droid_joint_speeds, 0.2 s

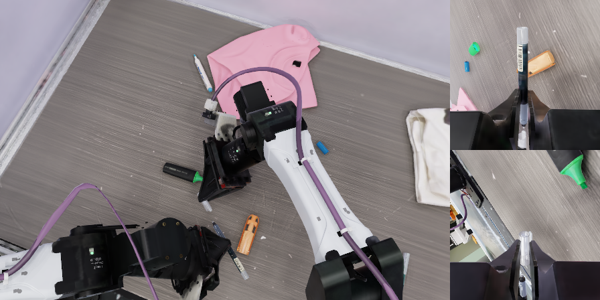R joints 39 140 123 -69 -46 4, 277 76 78, -41 60 -69, 42 -55 -72, 11. L joints -56 73 37 -5 14 71, 192 6 102, 20 -75 -64, -65 38 -65, 9. Camera 148 -16 740, 32 12 -94, 34 -94 -1

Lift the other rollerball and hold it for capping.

[0.00, -0.02, -0.05, 0.03, 0.00, 0.01, 1.00, 0.01, -0.01, 0.00, 0.00, 0.02, 0.00, 1.00]
